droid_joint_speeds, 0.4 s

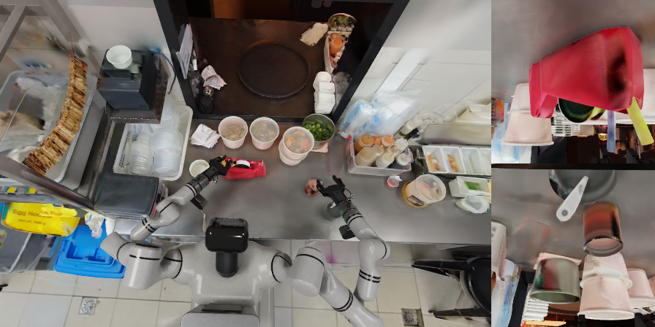R joints -31 83 -56 -121 -85 -59 -35, 334 -372 200, 84 23 -50, -30 95 -7, 62. L joints -10 -97 120 117 160 28 -18, 429 38 156, 75 -59 -29, 61 79 -2, 24. Camera -35 -42 1185, 40 0 -92, 3 -100 2

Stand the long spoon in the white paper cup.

[0.00, 0.00, 0.00, 0.00, 0.00, 0.00, 0.00, 0.00, -0.47, 0.18, -0.46, 0.30, -0.36, 1.15, -0.52, 0.59]
